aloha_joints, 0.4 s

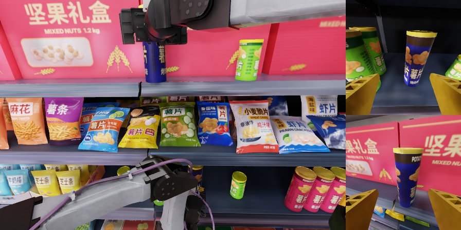R joints 61 90 88 -2 45 3, 323 65 414, 96 27 -5, 27 -96 0, 92. L joints -55 184 86 86 -53 -12, 381 -34 -194, 99 -2 -13, -1 -100 4, 93. Camera -132 -6 385, 91 5 -40, 4 -100 -2
[-0.959, 3.219, 1.505, 1.506, -0.933, -0.207, 0.99, 1.069, 1.572, 1.529, -0.029, 0.794, 0.044, 0.99]

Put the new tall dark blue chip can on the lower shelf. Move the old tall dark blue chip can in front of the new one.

[-0.997, 3.276, 1.656, 1.484, -1.000, -0.107, 1.00, 1.067, 1.542, 1.536, -0.055, 0.795, 0.027, 1.00]
